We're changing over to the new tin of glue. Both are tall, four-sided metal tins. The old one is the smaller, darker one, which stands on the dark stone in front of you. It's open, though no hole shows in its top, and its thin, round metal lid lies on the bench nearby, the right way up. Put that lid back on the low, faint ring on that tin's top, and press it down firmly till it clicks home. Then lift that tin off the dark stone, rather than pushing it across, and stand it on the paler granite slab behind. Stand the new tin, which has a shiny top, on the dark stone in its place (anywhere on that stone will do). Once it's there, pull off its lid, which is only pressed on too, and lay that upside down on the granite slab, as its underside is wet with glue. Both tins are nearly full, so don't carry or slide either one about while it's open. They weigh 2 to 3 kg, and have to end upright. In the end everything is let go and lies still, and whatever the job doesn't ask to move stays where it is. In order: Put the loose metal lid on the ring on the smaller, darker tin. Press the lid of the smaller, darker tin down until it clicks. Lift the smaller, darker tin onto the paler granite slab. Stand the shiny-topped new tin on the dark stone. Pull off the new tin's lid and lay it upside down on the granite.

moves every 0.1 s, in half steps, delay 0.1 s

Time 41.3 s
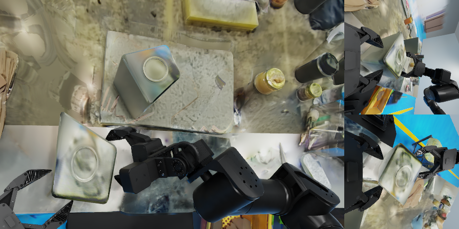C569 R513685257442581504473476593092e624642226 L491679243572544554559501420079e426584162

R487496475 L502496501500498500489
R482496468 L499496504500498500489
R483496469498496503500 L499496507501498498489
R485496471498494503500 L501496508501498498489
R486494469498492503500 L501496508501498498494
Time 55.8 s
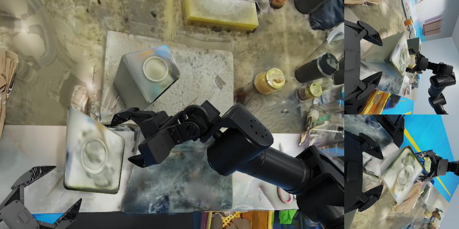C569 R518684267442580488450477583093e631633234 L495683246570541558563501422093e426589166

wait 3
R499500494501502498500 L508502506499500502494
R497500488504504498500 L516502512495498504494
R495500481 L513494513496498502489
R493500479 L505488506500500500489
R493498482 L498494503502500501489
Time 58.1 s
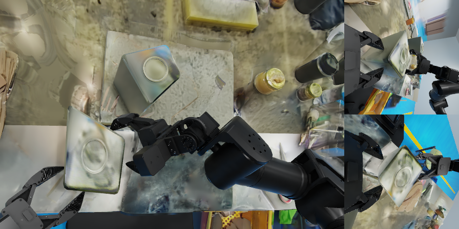C569 R518685264443582493454475585093e631635233 L497684246569545557563500423069e426588165

R483494464496492502500 L506484512501500498490
R479492458496492502500 L508478516
R479492458496492502500 L509478517
R477488457495492504500 L513472520504500498504
R477486457495490504500 L514466524505500496500
R476484456495490504500 L516460525508500496500
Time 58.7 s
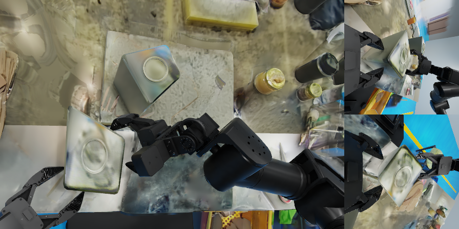C569 R518684264443582494455475586093e630635233 L497684246569547555563499423067e426587164

R476486456496490505500 L518460526508500496500
R475482458496488505500 L521458529509500495500
R472478458496488505500 L523454533509500495500
R471474460496488505500 L526446535511500493500
R469470458496488505500 L526440535511500493500
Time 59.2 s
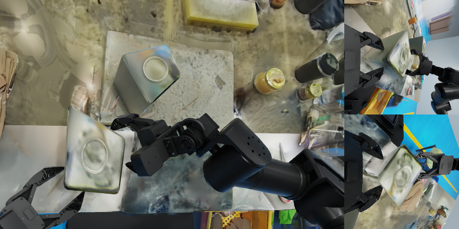C569 R518684264444583495456476586093e630635233 L497684246568549555563498423067e426586164

R469466458496488505500 L527434536512500491500
R470464457498486506500 L528428539515502491500
R470462457497486508500 L527430536513502493500
R471460455497486508500 L527430536513500493500
R470466454497486508500 L526436535515500491500
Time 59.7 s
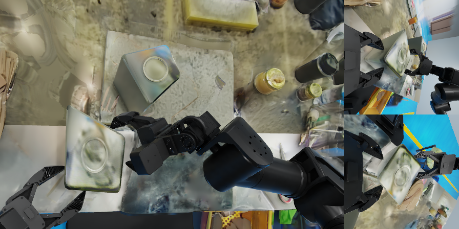C569 R517682265445583495456476587093e629634234 L497680246567551554564497423067e426584162

R471472452497486508500 L523444536515502491500
R471474452495486506500 L523446536515502491500
R471476452495486506500 L525446537515500491500
R471476452497486508500 L525446537515500491500
R471478452497486508500 L525446537515500491500
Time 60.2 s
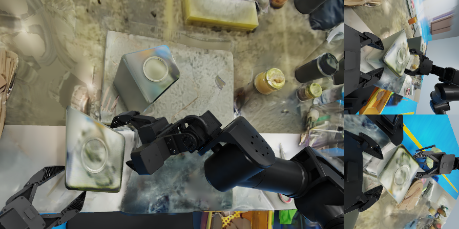C569 R517681265444583495456476586093e629633234 L497680246567551554564497423067e426583162

R471478452495486506500 L525446537515500491500
R471478452495486506500 L525446537515502491500
R471478452495486506500 L525446537515502491500
R471478452495486506500 L525446537515500491500
R471478452495486506500 L526446535515500491500
R471478452495486506500 L526446535515500491500
R471478450495486506500 L526446535515500491500
R471478450495486506500 L524446534515500491500
R473474446495486506500 L525442530515502491500
R474468442495486506500 L526436525515502491500
R475458435495486506500 L528428516515500491500
R478454430497486508500 L528422509515500491500
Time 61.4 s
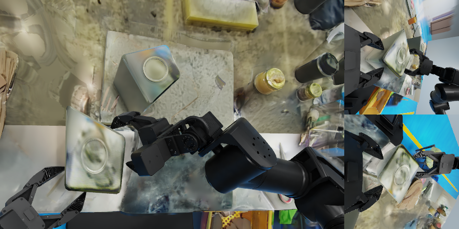C569 R517680265444583495456476587093e629633234 L498679246567551554564497423067e426582161

R488448425497484508500 L536420503515500491500
R496448421496484505500 L544418499515500491500
R516456424496486505500 L565422497513500490500
R532462426498486506500 L580430498512502491500
R544472430495486506500 L592440503510502490500
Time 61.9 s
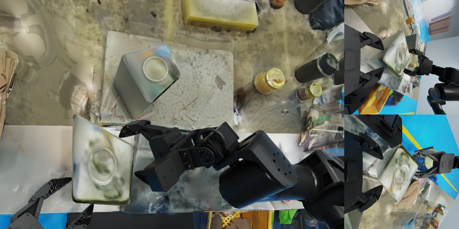C569 R523672258444583496457475587093e635632233 L504671239567550555564499423067e427576156

R546478437494486505500 L592444508511502489500
R549482447495486504500 L595448518513502490500
R500500500500500500500 L500500500500500500500
R500500500500500500500 L500500500500500500500
R494494498 L505500504
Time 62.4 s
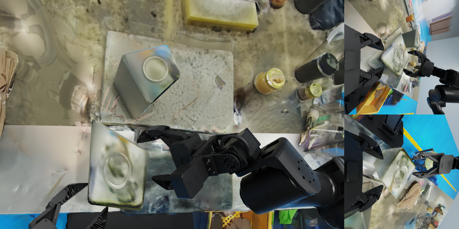C569 R532671256444582496457475587093e644632230 L509671238565551556566499425063e427576157

R501492496 L510490497
R497498498 L507490498
L508490499
L511490499
L511490499
R505500506 L514490498
R510500513 L514490498503502500500
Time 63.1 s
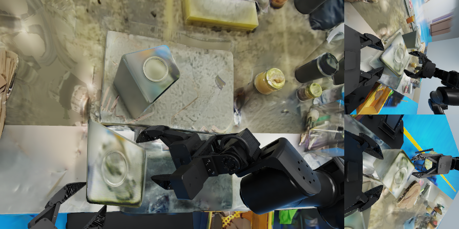C569 R532670256443582496456474586093e644632230 L509672238565552556566499425062e427576157

R516504515499498502500 L521492496504498501500
R520510513499496502500 L525494494504496501500
R524518506498494499500 L533496490504494498500
R523520500498494499500 L537502488505490496500
R522520497497494500500 L539508485505488494500
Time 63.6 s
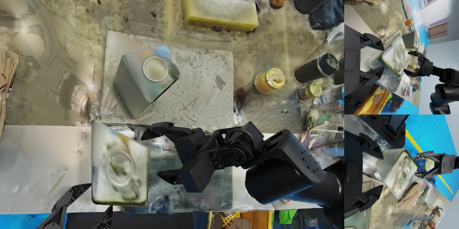C569 R536672258443582493452474584093e648631228 L513671237560550562570504429063e427578158

R521520496499494502500 L539512482505488494500
R518518499499496502500 L536514483503488492500
R516516499499496502500 L533516483503488492500
R513510500500498503500 L525518484503490492500
R510508500 L518516486502494494500
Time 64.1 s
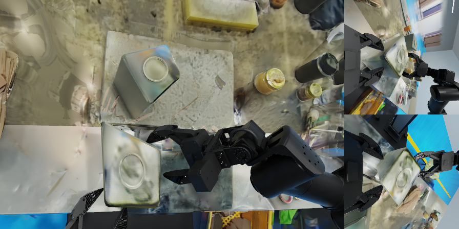C569 R540676257442581489448473581093e652631225 L520673235554543572579505438063e426588164

R506504499 L509514489
L505508494
L500504497
L500504497
L500504497
L501504498
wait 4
R498500496 L500500503
R495500491 L502498507
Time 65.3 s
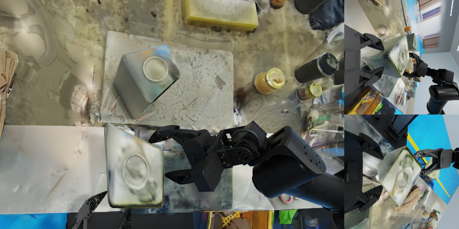C569 R541677256442581490448473581093e654631224 L522675234554541574580504440062e426593166

R494500485 L503492512
R490502477 L506484515
R488502470 L508480516
R485502463 L508478516
R487502465498494503500 L509478512
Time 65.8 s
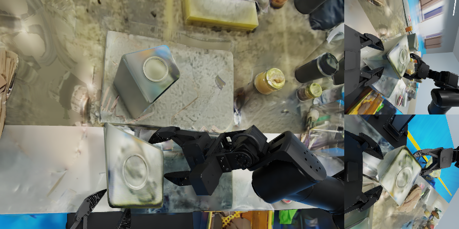C569 R541677256442581493451472582093e654631223 L521676235553544573580503440062e426592166

R487500465496492502500 L509480512
R489500466494492501500 L509480512
R489500466494492501500 L509480512
R489500466496490502500 L509480512
R489500466496490502500 L509478512
R489500466494492501500 L509478512
R489500466494492501500 L509480512
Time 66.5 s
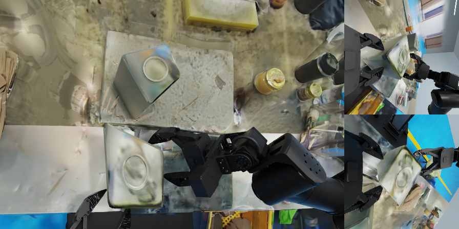C569 R540677256441581494451471582093e654631223 L521676235553544573580503440063e426592166

R489500466494492501500 L509480512505500496500
R487500462494492501500 L508478516505500496490
R486500456494492501500 L507478521505500496490
R484498452496490502500 L507478523505500496490
R481496450495490504500 L506476525505500496490
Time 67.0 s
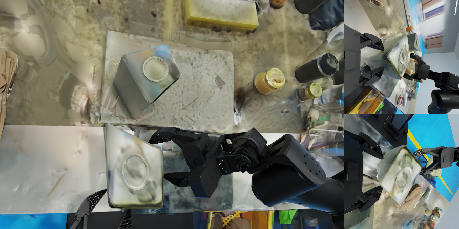C569 R540677256442581495452471583093e654632223 L521676235553545572580503440062e426592166

R481494455493490502500 L512466537508500496495
R481490460494490501500 L517456546509500495500e499504507
R479484461494490501500 L517450543512500497500
R476480453495488504500 L516444535512498497495
R473478454495486506500 L517436536512498494505
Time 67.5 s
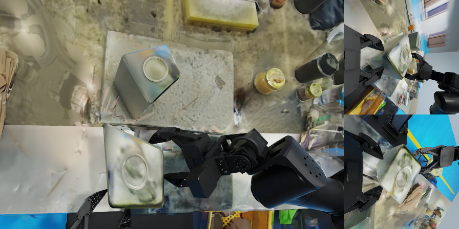C569 R540677256443582495453472584093e653632224 L522677235553548570579502439060e426591165

R473474454495486506500 L519430537515500491500
R476472453496486505500 L519428537516500492500
R477470452495486504500 L517430536516500492500
R468468430494480505500e485504506 L512450524512500494500
R468474440495482506500 L507454521511498493500
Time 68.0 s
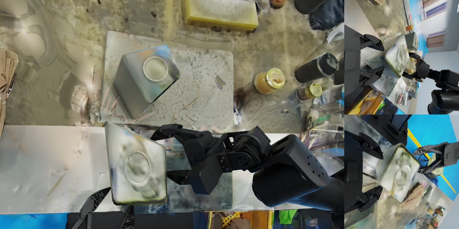C569 R541675258443582496454472584093e653631224 L523672236553547571579503439059e426589164

R470480444495484506500 L507458521511498493500
R474484445495484506500 L510458523512498494500
R475486448495484506500 L512458524513498493500
R475486448495484506500 L512458524513498493500
R476486449494486505500 L510458526511498493500
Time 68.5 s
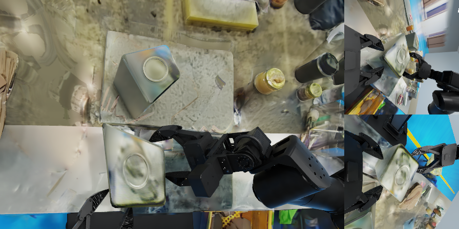C569 R540674257443582496454472584093e653631224 L522672235552547571580503439059e426589164

R476488449494486505500 L510458526511500493500
R476488449495486504500 L510458526512500494500
R476488449495486504500 L512458527512500494500
R476488449496486505500 L512458527512500494500
R476488449496484505500 L512458527512500494500
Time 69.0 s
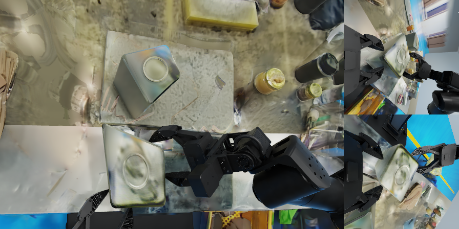C569 R540674257443582496454472584093e652631224 L522672235553547571580502439059e426588164

R476488449494484505500 L512458527512500494500
R476488449494486505500 L512458527512498494500
R476488449495486504500 L512458527512500494500
R476488449495486504500 L512458527512500494500
R476488446495484506500 L512456530512500494500
R474486445495484506500 L514454531512500494500
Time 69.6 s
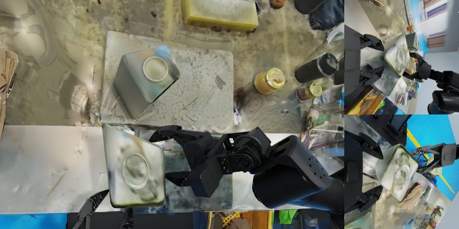C569 R540674257443582496454472584093e652631225 L522672235552548571580502440059e426588164

R476486443495484504500 L516450532512500494500
R476486443495484504500 L516448532513498493500
R474484442495484506500 L516448532513498493500
R473484444495484506500 L516446535513498493500
R474484442494484505500 L516444535515500494500
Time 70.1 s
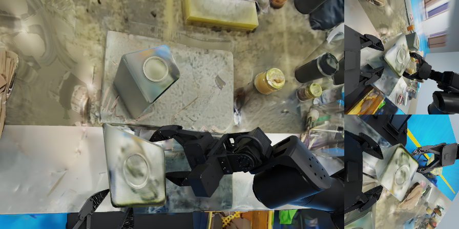C569 R540674257443582496454472584093e653631224 L522672235552549570580501440059e426588164

R476484443494484505500 L514442534515500494500
R476484443494484505500 L514440534516500492500
R476482443494484505500 L516438535516500492500
R474482445495484506500 L517438536516500492500
R476484446495484506500 L517438536516498492500
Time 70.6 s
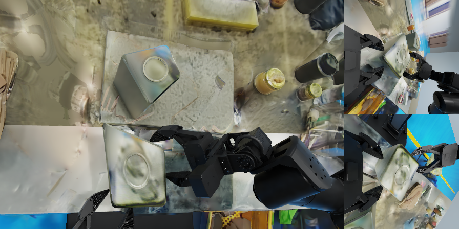C569 R540673257443582496454472584093e653631224 L522672235552549570580502439060e426588163

R477482444494484505500 L519436535516498492500
R476482443494484505500 L519432535516500492500
R476482443495484504500 L517434536517500491500
R477484444495484504500 L519438537517500491500
R476486443494484505500 L519440537517500491500
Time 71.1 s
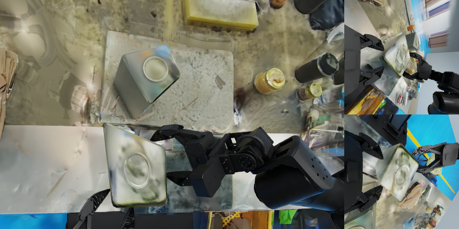C569 R541672257443582497454471584093e653631225 L523671236552550570580502440060e426587163

R476488443494484505500 L519442537517500491500
R476488443494484505500 L517440536517500491500
R476488443494484505500 L519440535517500491500
R476488443494484505500 L519440535517500491500
R476488443494484505500 L519440535517500491500
R476488443494484505500 L519440535517500491500
R476488443494484505500 L519440535517500491500
R476488443494484505500 L519440535517500491500
R476488443494484505500 L519440535517500491500
R482488445494484505500 L523436536517500491500
R490488447494486505500 L529434535517502491500
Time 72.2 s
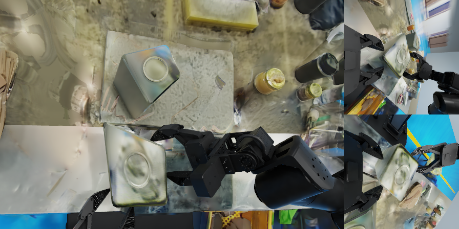C569 R541672257443582497454471584093e653631225 L523671236552550570580502439060e426587163

R499488449494488505500 L537434534516504492500
R503486447494488505500 L541438532516504492500
R494486449495488506500 L533440533517502491500
R494484449496488505500 L533442533516502492500
R499486449496490505500 L540442533516504492500
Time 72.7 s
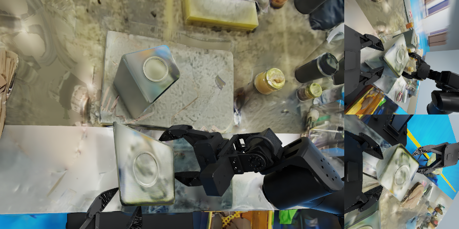C569 R546672257443582497456472585093e657630222 L527669236554549568578502437060e426590165

R502486448495490506500 L543442533515504491500
R502488446495490506500 L544442531515504491500
R503488447495490506500 L544442531516506492500
R500486447495490506500 L543442533517506491500
R499486446495490506500 L544444534516504489500
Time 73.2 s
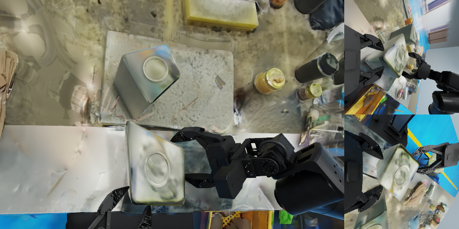C569 R553672257443582500460472587093e663628217 L534669236557549566575501434060e426594169

R500486444495490506500 L544446531515504491500
R497486445495490506500 L541446532516504492500
R506492456495494504500e514502475 L548436552522504492500e507534536
R507490455495494504500e515502474 L549432558522504492500e508534539
R508490453495494504500e519498472 L555428573525502491500e510544549
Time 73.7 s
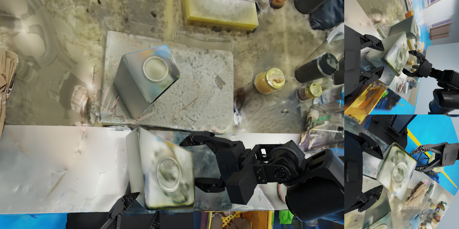C569 R558672255442581502462471588093e668626212 L540671233561551561571498430058e426597171

R513494457495496504500 L552436558522504492500
R500496470495496504500 L568408595534502489500e515554559
R495498481 L553408602534498489500e514544551
R489498481 L556406607535498487500e514548557
R486498472496494502500 L544406600535498487500e511534541
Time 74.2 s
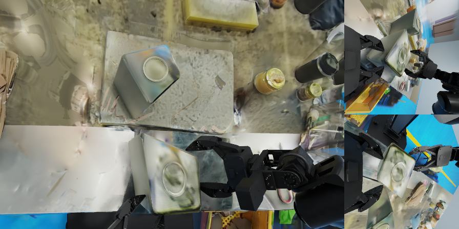C569 R561670252441581501463471588093e672625208 L543673230562553557569496428056e427601174

R488498460495494504500 L548428575527502491500
R487500452493492502500 L557406615537498488500e518550559
R500500500500500500500 L500500500500500500500
R500500500 L500500500500500500500
L507488511
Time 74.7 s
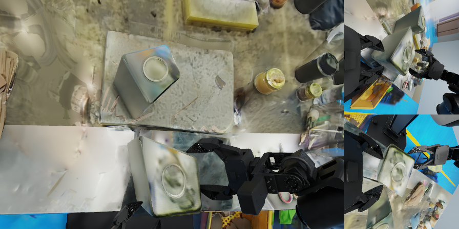C569 R561670250441580502463471588093e672625207 L541677226561557555569495428056e427600173

L494504498499500502514
L496502502
L496500502500498500496
L496500502502498501490
L496500502502498501491
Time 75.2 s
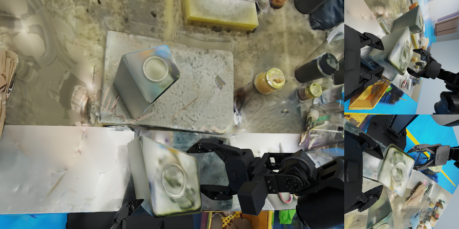C569 R562670250441580502463471588093e673624207 L543675227562555555569495427062e427601174

hold
hold
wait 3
R514492505 L481500493
R527484514 L459500484
R527472518491510515500 L431518492504510498500
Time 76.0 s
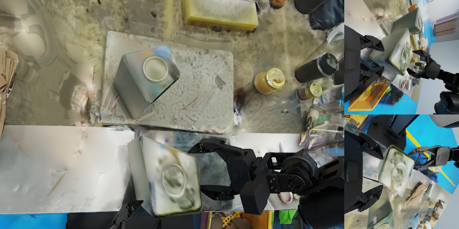C569 R563669251440580501463471588093e674623206 L540675226562554556569496428056e426598172

R519464515480520530500 L411534507509522495500
R515466514476526532500 L408558537513530500500
R508468509474526533500 L426566559514536501500
R504470505476524534500 L458566584512538504500
R505472506476526534500e507512442 L480570591507538508500
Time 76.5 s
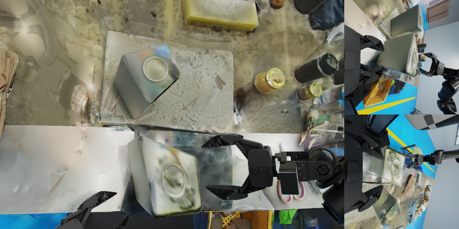C569 R565659252421561499486482597093e680620195 L524685232578547541547499412056e426594169

R494476495477524530500e500522444 L495562595507538508500
R482482484478520528500 L497564596505536509500
R470492470489510517500 L512554580504520505500
R464506465 L528544565503506502500e532562547
R467506467 L530534536e525548527
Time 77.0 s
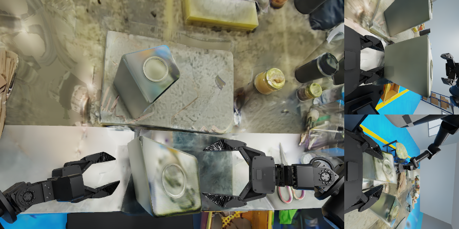C569 R561654248409542505504497600093e680624184 L524701252583552520521504402056e431610187

R474504475 L526522528
R489502489 L524512518
R497500498 L530504510
L532494504
L533484500
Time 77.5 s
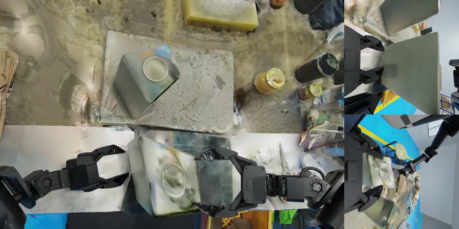C569 R556655244409542504504497600093e679625184 L530706256583552519520503402056e435617192

L535482504501508498500
L537484508500512500500
L541486516501516498500
L542488517501520498500
L538492519501522498500
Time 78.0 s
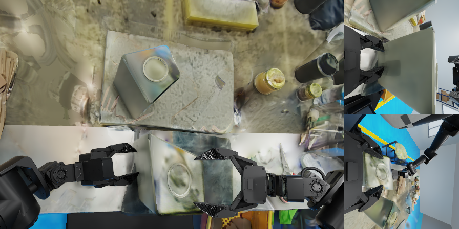C569 R556655244409542505504497600093e679625184 L539704257584553511511503401056e438619196

L537492521501520498500
L537492518501518498500e529524528
L531494516501516498500e526522522
L497496513501506498500
L468498508
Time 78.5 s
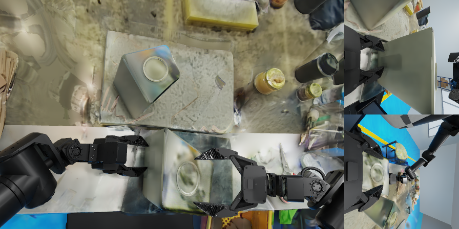C569 R556655244409542505504497600093e679625184 L545704260585552498495503400056e444623203

L433492501
L412482495
L414462487
L424446477
L439430468500484497500e448440424
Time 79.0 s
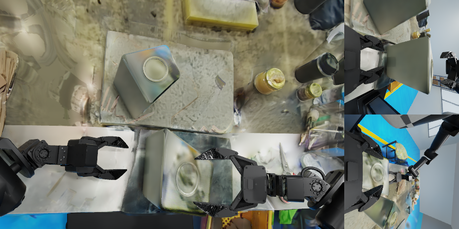C569 R556655244409542505504497600093e679625184 L528698257585552498496503400056e437616196

L443426466499468494500e447426406
L450428454498458493500
L454428452496452495500
L466442453496462495500
L475458460498474496500
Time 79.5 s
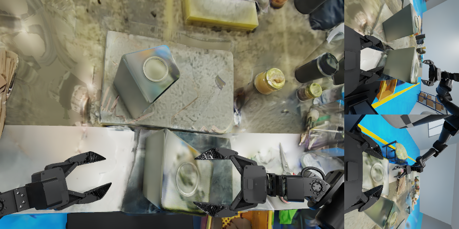C569 R556655244409542505504497600093e679625184 L516681250584548524526502403056e426597176

L489480479497486498500
L497496490
hold
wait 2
R498502499
R498504499
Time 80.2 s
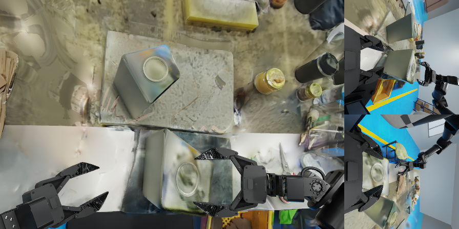C569 R556655244409542505504497600093e679626184 L513676245582547533537500407056e425589169

R497506500
R499506502
R498506499
R498506499
R497506498
